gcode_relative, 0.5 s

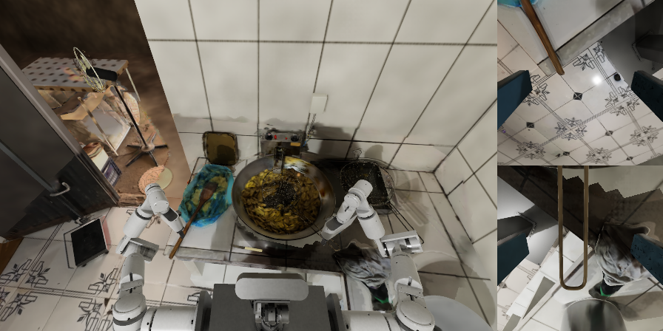R 393 -316 280, 1 1 -100, 56 -83 0, 94. L 413 425 294, -4 -3 -100, -63 -77 5, 94. Camera -96 29 1348, 66 4 -75, 3 -100 -3

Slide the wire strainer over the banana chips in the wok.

T1 G91 G1 X-7.2 Y-3.4 Z0.6 A0.1 B-0.2 C0.0 S85.4
